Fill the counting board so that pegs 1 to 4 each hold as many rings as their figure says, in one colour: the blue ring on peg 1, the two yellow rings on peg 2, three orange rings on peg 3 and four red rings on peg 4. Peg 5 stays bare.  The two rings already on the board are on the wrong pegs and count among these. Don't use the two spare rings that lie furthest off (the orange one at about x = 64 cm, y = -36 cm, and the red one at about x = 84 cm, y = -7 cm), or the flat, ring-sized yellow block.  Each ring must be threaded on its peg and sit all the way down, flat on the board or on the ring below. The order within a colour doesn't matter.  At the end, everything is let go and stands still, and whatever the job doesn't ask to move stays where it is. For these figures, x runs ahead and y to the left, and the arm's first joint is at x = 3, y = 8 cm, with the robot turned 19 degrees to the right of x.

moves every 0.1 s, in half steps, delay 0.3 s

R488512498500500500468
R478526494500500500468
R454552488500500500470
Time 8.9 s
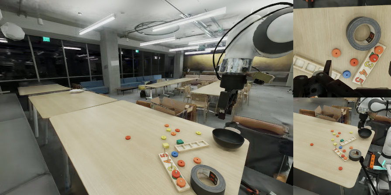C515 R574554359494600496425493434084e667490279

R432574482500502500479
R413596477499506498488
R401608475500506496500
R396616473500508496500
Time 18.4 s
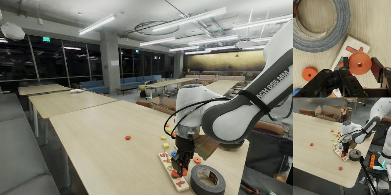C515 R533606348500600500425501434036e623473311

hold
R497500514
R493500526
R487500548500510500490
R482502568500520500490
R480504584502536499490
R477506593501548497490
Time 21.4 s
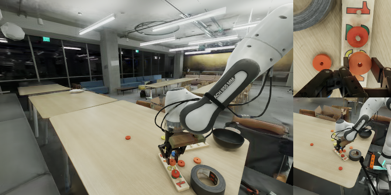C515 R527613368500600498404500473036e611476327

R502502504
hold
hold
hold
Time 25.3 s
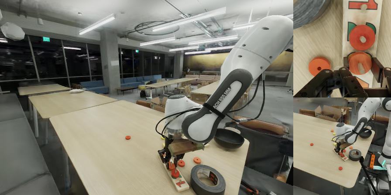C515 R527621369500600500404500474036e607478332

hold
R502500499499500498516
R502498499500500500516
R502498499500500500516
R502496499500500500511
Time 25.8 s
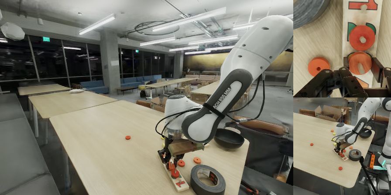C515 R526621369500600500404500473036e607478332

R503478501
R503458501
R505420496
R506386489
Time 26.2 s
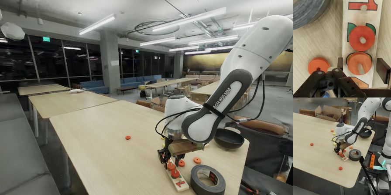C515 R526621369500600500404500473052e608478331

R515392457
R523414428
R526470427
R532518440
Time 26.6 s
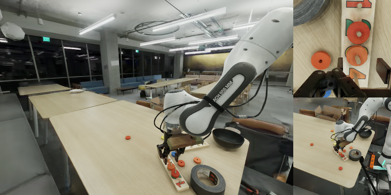C515 R526613369501600500403501475052e610477328

R529540465
R519544484
R510530494
R504518498
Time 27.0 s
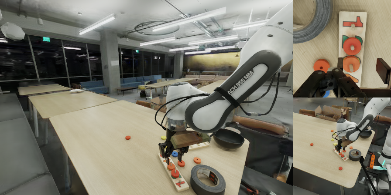C515 R527607360501600501404501473052e616474320

R503508501
R503504501
hold
hold
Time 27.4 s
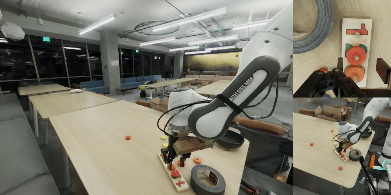C515 R529612359501600500404501473052e615475321

R503502503
R505500502
R503498503
hold
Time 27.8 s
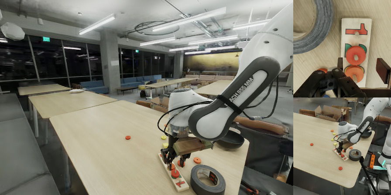C515 R529612359500600500404500473052e615475321

R502496499
R502496499
R502496499
hold
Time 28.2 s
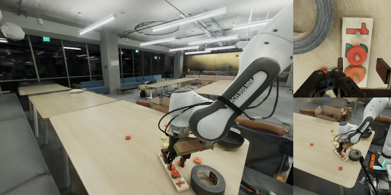C515 R529613359500600500404500474052e615475321

hold
hold
hold
hold
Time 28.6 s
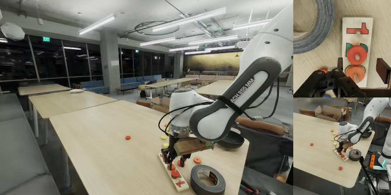C515 R529612359500600501404500473052e615475321

hold
R499518498
R499534498
R497546499
R496554502
R495548504
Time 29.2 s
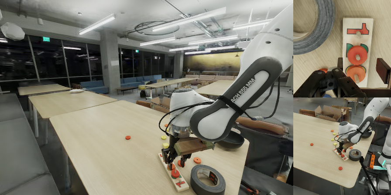C515 R530612359499600500403500474052e615475321

R493540505
R491528506
R491518506
R492514507
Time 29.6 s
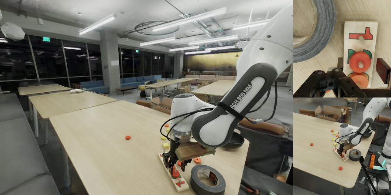C515 R530618358499600500404499473052e613475323

R492510507
R492510507
R492510507
R492510507
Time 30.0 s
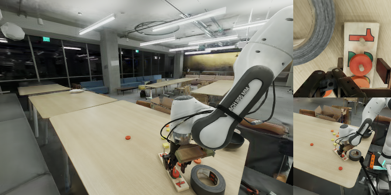C515 R530619358499600499404499473052e611476325

R493508505
R493504505
R495502504
hold
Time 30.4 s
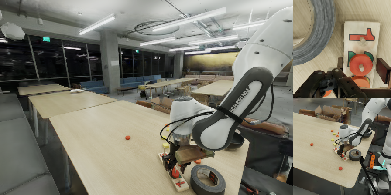C515 R530620358500600500404500473052e611476325

hold
hold
hold
hold
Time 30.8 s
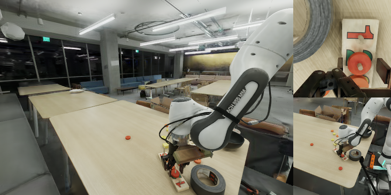C515 R529621359500600500404500474052e610477327

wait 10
R504498498499500498460
R504498498499500498460
R504498498499500498460
R502498499499500498460
R502498499500500500465
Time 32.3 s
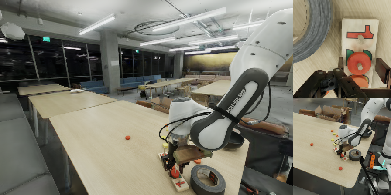C515 R529621359500600500404500474046e610477327

R502498499500500500465
R502498499500500500465
hold
hold
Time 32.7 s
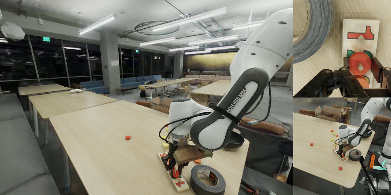C515 R529621359500600500404500473036e610477327

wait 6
R502496499
R501490497
R501484497
R501480497
R501478497
R499478498
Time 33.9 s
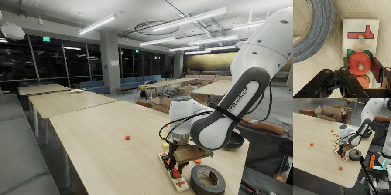C515 R529620359500600500404500474036e610476326

R499480498
R499480498
R499470498
R499458498
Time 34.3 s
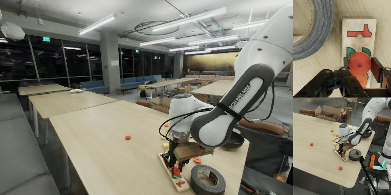C515 R529617359500600501403500474036e612475324

R497446499
R495440498
R493444499
R493452499
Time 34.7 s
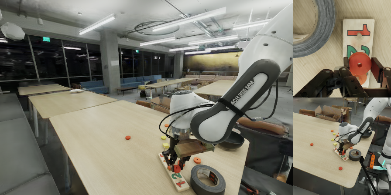C515 R530613359500600500403501474036e615475321

R494468500
R494482500
R493494503
R492498501
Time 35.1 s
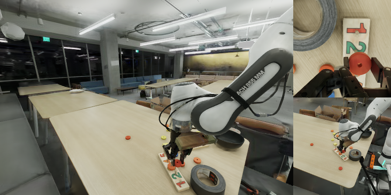C515 R530605358500600501403501474036e619474316

R492500501
R492500501
R492500501
R494502502
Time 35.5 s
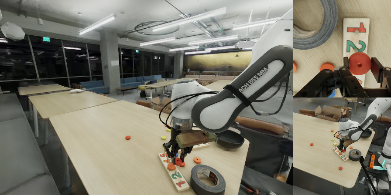C515 R530604358500600501403500474036e621473315

R494504502
R496506502
R498506501
hold
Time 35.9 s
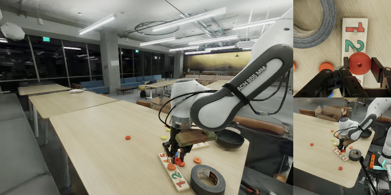C515 R530603359500600500404500473036e620473315

hold
hold
hold
hold
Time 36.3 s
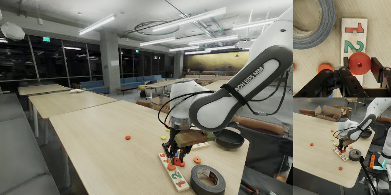C515 R529604358500600500404500473036e620474316

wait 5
R497498519
R492498533
R484498561
R477502583
R475508592
R473514593
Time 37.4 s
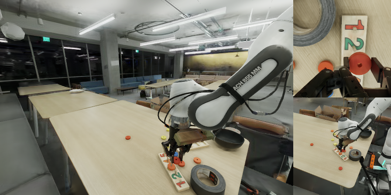C515 R529603361499600500403499474036e619474317

R476526573
R481536553498496496490
R486538529500496496490
R489536515500496496490
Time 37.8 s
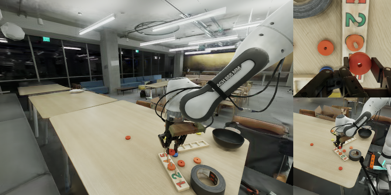C515 R526603374498600500403498475036e616475323

R490524506
R491516506
R493510505
R495506504
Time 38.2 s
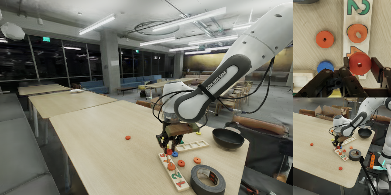C515 R525608378500600499403499474036e611476329

R495508504
R495508504
R495510504
R495510504
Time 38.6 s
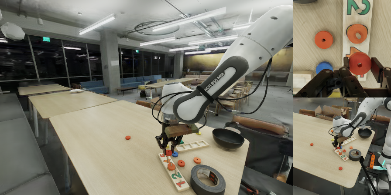C515 R525609378500600498404500473036e610477330

R495510504
R495510504
R495510504
R495510504
R497508503
R497506503
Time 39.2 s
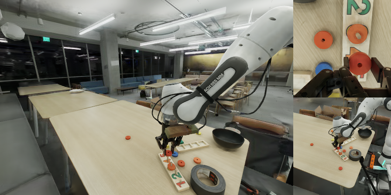C515 R524609378500600498404500473036e610477330

R497506503
R497506503
R497506503
R498504501
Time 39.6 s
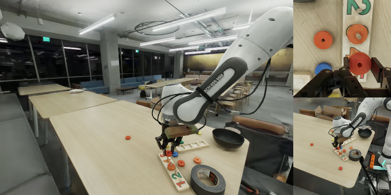C515 R524610378500600498404500473036e610477331

hold
hold
hold
hold
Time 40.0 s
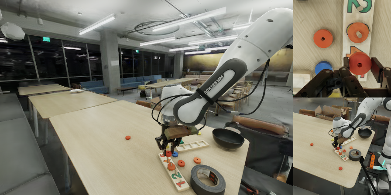C515 R524611379500600500404500473036e609477331

R497506499
R497512499
R499518498
R501524497
R502526499
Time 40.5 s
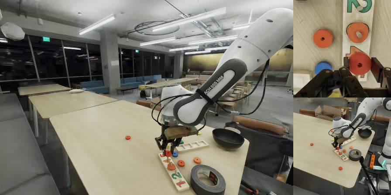C515 R524611379500600500404500473036e609478331

R502526499
R502524499
R503524497
R503524497
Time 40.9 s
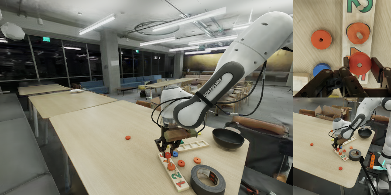C515 R524614379500600500404500473036e608478333

R503522497
R503518497
R504518498
R504518498
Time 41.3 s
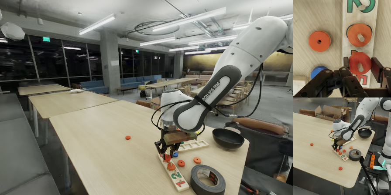C515 R524617379500600500404500473036e606479335

R506514498
R505510496
R505506496
R505502496
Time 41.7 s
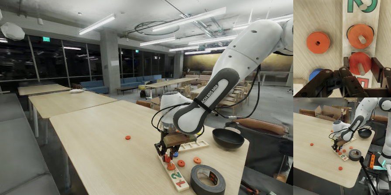C515 R524619379500600500404500473036e605480336

R506502498
R506502498
R506502498
R506500498
R504500498
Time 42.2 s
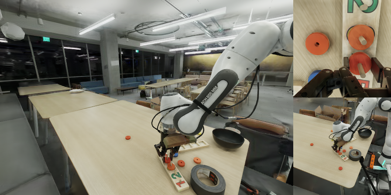C515 R524620379500600500404500473036e605481337

hold
hold
hold
hold
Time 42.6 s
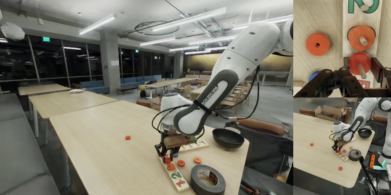C515 R524621379500600500404500473036e605481337

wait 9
R500498500500500500517
R500498500500500500517
R500496500500500500517
R498496501500500500511
R498484501
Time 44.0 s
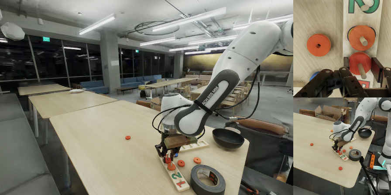C515 R524621379500600500404500473038e605480336

R498474501
R500452500500510500500
R501434497498522501500
R511416506498542501500
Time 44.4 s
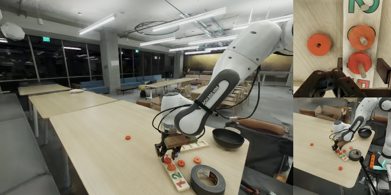C515 R524620379500600500404500473052e605480336

R519406516496558500500
R538424536496570500500
R552446552496578502500
R556484559496582502500
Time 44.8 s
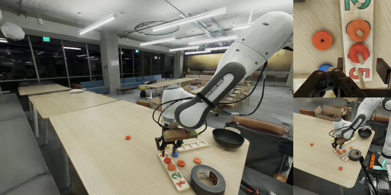C515 R525612381500600502401500486052e609478332

R555514555494584502500
R542542539494578500500
R525556524494574502500
R505562513494556502500
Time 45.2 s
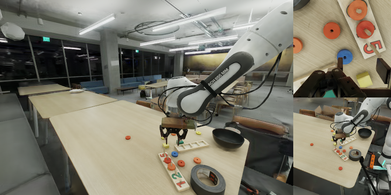C515 R532603389500600503403500524052e615476327

R497562508496542502500
R492554507496524502500
R493544509499512503500
R493532509499506503500
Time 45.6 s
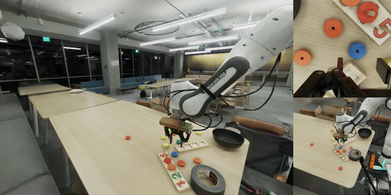C515 R538609392501600501417500556052e614476330

R494522511
R493514509
R493512509
R493512509
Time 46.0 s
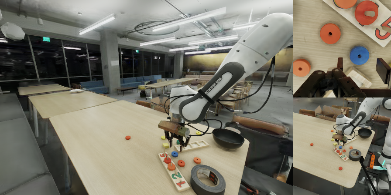C515 R538614392501600500422500562052e612477333

R493512509
R495510509
R495508509
R494504507
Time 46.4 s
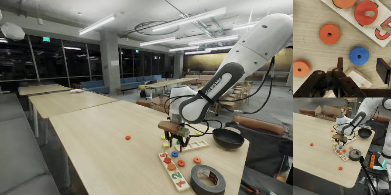C515 R538614392500600500422500563052e612477333

R493500503
R494498500
R497498499
hold
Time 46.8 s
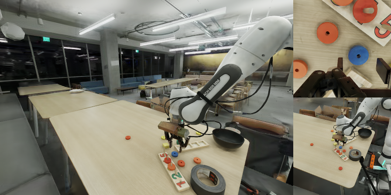C515 R538616393500600500422500563052e611478335

hold
hold
hold
hold
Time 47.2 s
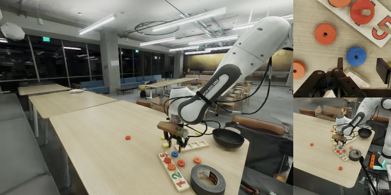C515 R537615393500600500422500563052e610478335

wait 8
R502516499
R501532502
R501544502
R499552503
R495544504
R496536506
R496522506
R495512509
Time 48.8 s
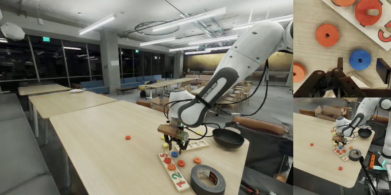C515 R538620393501600499421502562052e609479337

R495508509
R495506509
R494506507
R494506507
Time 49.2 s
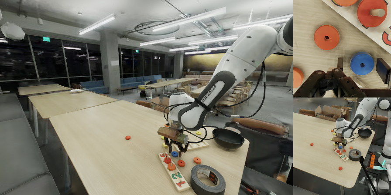C515 R538623392501600499421502562052e607480339

R495506504
R498504501
hold
hold
hold
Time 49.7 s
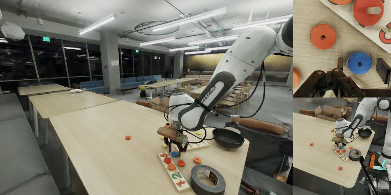C515 R537624394500600500422500563052e607481340

hold
hold
hold
hold
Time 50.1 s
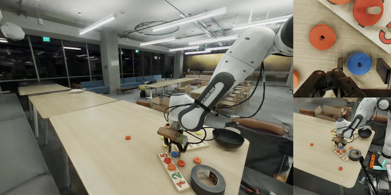C515 R537624394500600500422500563052e607481340

hold
R501498502500500500460
R500498500500500500460
R500498500500500500460
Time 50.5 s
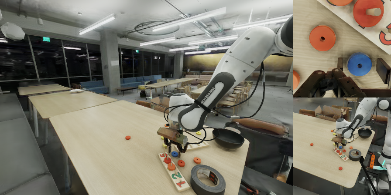C515 R537624393500600500422500563052e607481340

R500498500500500500460
R500498500500500500464
R500498500500500500464
R500498500500500500464
